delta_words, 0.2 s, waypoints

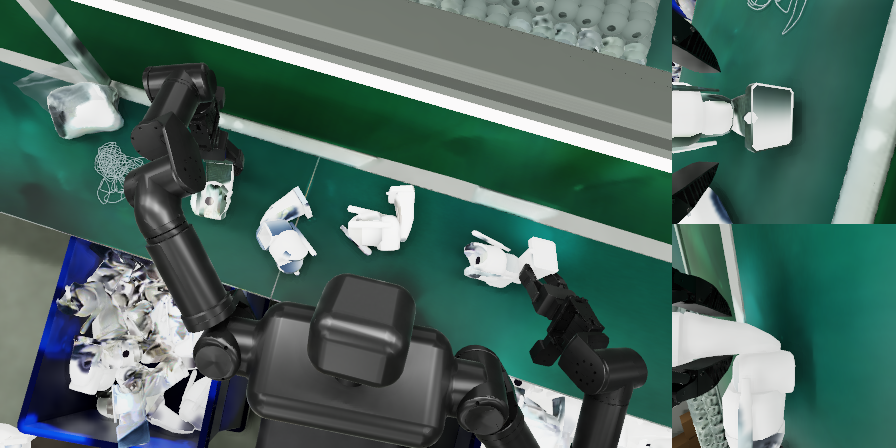R 460 1303 207, -5 73 69, -96 -23 18, 46. L -302 1332 455, -6 96 -28, 100 5 -7, 94. Camera 1422, 0 97 24, 100 0 0

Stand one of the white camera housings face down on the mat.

R right 7 up 7 away 5 tipaway 6 ccw 5 tipright 5 close 46 L right 0 tipaway 0
